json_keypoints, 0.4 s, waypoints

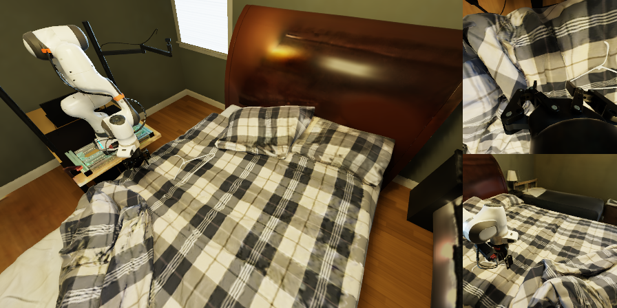R 367 -13 185, -1 0 -100, 16 99 0, 74. Camera 1244 -251 1053, -44 54 -72, 78 63 0
{"arm": {"points": [368.6, -12.4, 304.6, 359.5, -58.8, 184.8, 374.5, 33.8, 184.5]}}

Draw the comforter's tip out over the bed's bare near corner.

{"arm": {"points": [372.8, -139.3, 351.7, 362.6, -188.8, 232.0, 382.7, -91.1, 231.4]}}
